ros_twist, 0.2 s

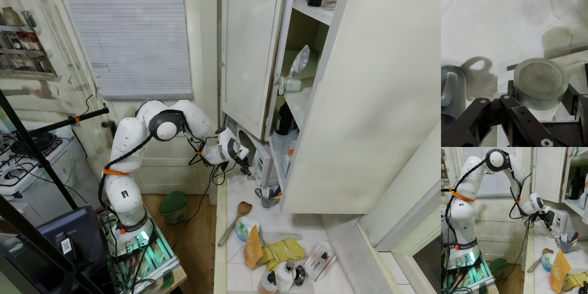R 658 -81 114, 40 -30 -86, 65 76 4, 54. Camera -10 -688 1025, 46 62 -63, 80 -60 0

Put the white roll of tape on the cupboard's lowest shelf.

twist: {linear: {x: -0.001, y: -0.001, z: -0.002}, angular: {x: 0.00, y: 0.01, z: -0.01}}
gripper: {position: 0.014}
